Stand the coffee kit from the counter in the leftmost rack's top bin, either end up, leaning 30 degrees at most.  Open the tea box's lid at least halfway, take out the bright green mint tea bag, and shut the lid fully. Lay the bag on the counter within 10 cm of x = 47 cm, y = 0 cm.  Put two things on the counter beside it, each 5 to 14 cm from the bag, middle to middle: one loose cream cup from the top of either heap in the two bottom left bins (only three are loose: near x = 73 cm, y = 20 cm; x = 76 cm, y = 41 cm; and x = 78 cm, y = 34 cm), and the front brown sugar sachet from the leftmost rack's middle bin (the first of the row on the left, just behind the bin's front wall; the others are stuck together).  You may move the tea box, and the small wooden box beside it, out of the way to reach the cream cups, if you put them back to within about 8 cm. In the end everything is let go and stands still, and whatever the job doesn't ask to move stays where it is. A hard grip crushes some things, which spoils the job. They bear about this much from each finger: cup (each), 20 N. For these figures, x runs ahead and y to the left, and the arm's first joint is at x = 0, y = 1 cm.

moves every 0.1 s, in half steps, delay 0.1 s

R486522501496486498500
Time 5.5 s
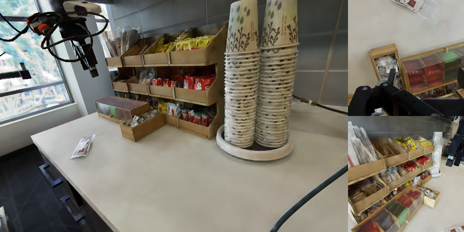C522 R424516398495596526438476575088e361440282

R474544502490470497500
R462562503486458495500
R460572503483452493500
R460574503483450493500
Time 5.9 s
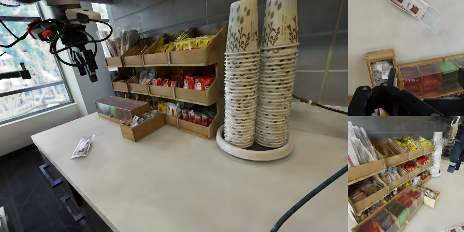C522 R418523399492598520427481565088e363439283

R462574503483448491500
R464572504483448491500
R464572504483448491500
R464570506483448491500
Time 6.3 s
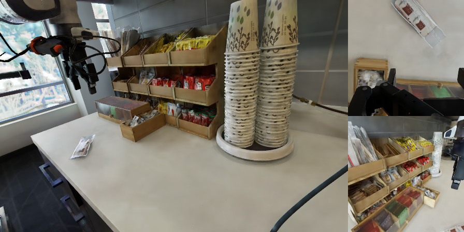C522 R412534399491599509412488546088e366439288

R464570506485448491500
R466570506485448491500
R466572504485448491500
R466572504485448491500
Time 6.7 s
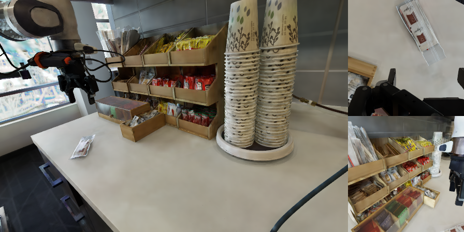C522 R405545399493600499403493523088e368439294

R466572506485448491500
R478550505490462495500
R480544505490466495500
R484538505492466495500
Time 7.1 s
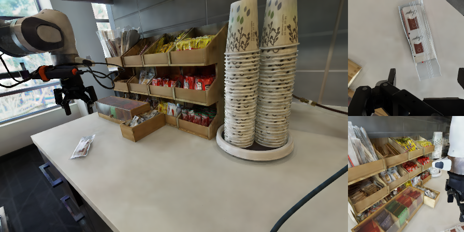C522 R400555399496600491400497503088e371439300

R484536507492466495500
R488526507494476496500
R490524507494478496500
R495520508496480496500
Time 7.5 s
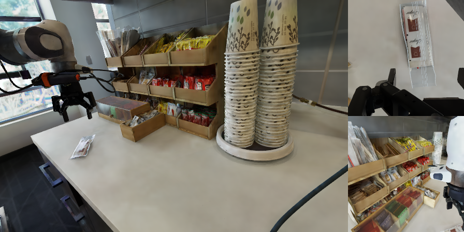C522 R397560399499599487400498490088e372440304

R497518508496482496500
R495516510498482496500
R497514510498484496500
R497514510498484496500
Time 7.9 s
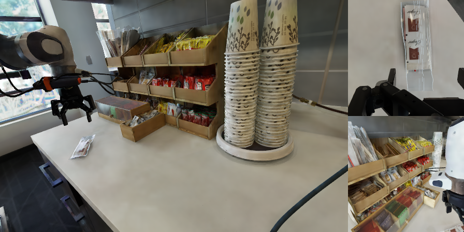C522 R395563399501599485401498483088e372440306

R497514508496484496500
R497510508498486496500
R501504510498490496500
R503500510500492498500
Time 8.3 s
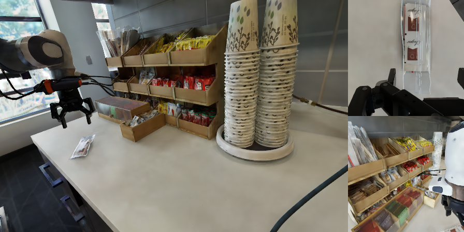C522 R394565399503599483402499478088e373440308

R505496510
R507496510
R507494510
R505496508
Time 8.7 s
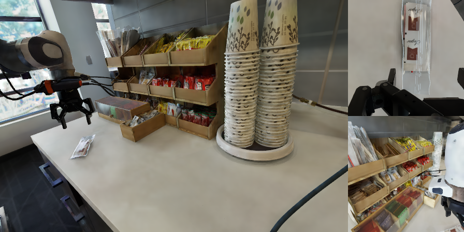C522 R394565400503599483403499476088e373440308

R502498506
R502500504
hold
hold
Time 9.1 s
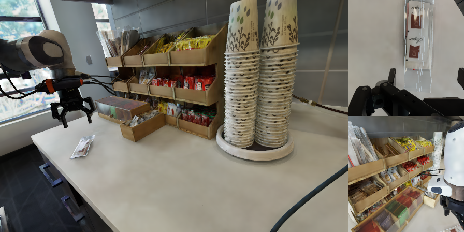C522 R394565401504599483403500475088e373440309

hold
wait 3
R502528494
R503550490
R503566486500502500500
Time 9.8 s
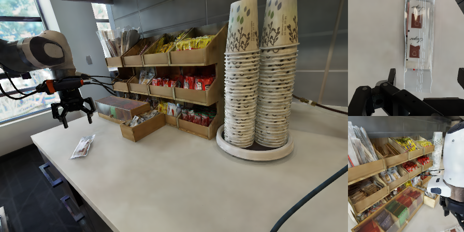C522 R394566401504599483403499475088e374441310

R505570484
R507562483
R507550485502506498500
R507540487502506498500
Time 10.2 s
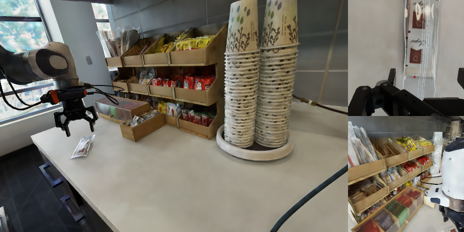C522 R394576399503598482404498474088e376442314

R505532488502506498500
R505526488502506498500
R505524488502506498500
R507524487502506498500
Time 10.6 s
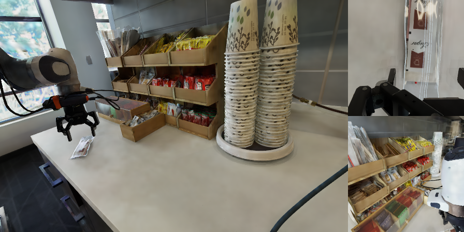C522 R394580399503598482404498474088e377443316

R507524487502508498500
R507520487502508498500
R505514490502506498500
R505510490502506498500
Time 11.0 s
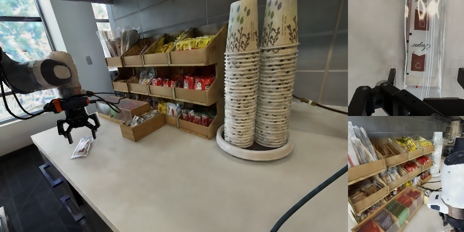C522 R395582399503598482403498474088e378443318

R505506492502506498500
R505504492502506498500
R505504492502506498500
R505504492
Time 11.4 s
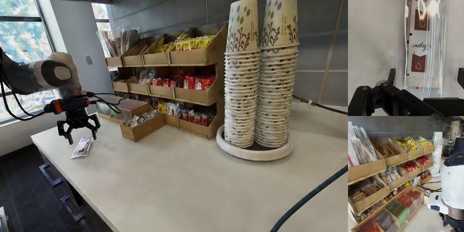C522 R395583398503598482403499475088e378443318

R503502492
R502498494
R500496496
R500494498
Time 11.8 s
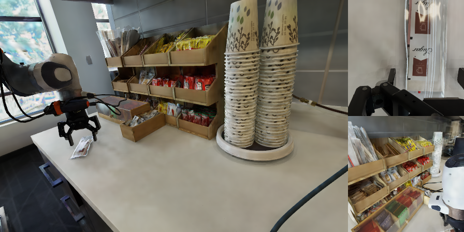C522 R395584397503598483403499477088e378443318

R500494498
R500494498
R500496498
hold
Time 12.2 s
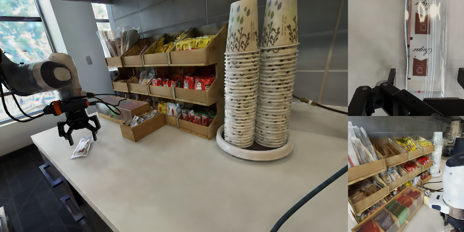C522 R395583397504599483403500477088e378443317

hold
R498500500500500500460
R498500500500500500460
R498500500500500500460
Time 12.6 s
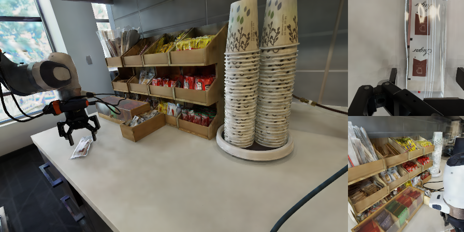C522 R396583397504599483403500477075e378443317

R498500500500500500460
R498500502500500500460
R498500502500500500460
R498502500500500500460
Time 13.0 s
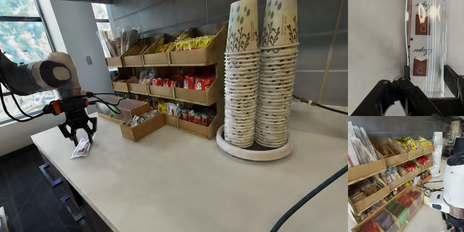C522 R396583397504599483403500477052e378443317

R498502500500500500460
R498502500500500500460
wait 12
R498456500
R498412500
R502368502500502500490
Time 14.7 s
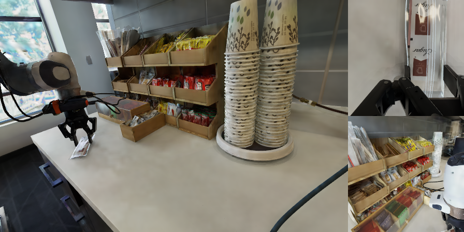C522 R395581397505599484403501476051e376442314

R506334506502506502490
R515322515508512503490
R521324521514518505490
R534338530518526505490
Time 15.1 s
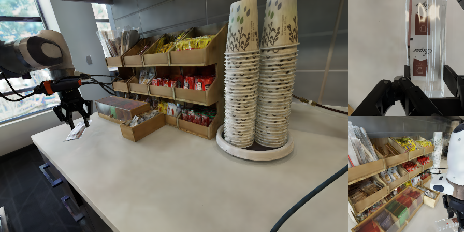C522 R397559400506599488402504482051e371440304

R544352533522532504490
R551366539524538504490
R551374543524540506490
R549378545526540506490
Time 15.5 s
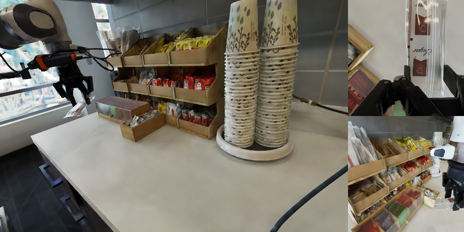C522 R405539406507600501400507500051e368439296

R547380547526540506490
R546382551528540504490
R542382555530540502490
R538386562534538500490
